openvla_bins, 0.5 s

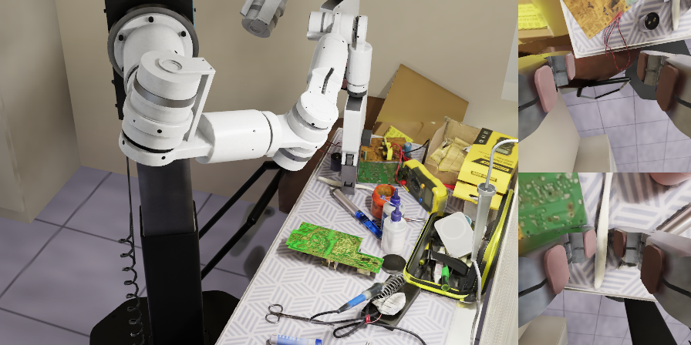R 232 35 2138, 0 80 60, -25 58 -78, 35. L 200 -207 2217, 0 80 59, -53 50 -68, 101. Base. Camera 1310, 0 -80 -60

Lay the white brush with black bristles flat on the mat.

128 129 128 128 128 128 48 128 128 128 128 128 128 252 128 128 128
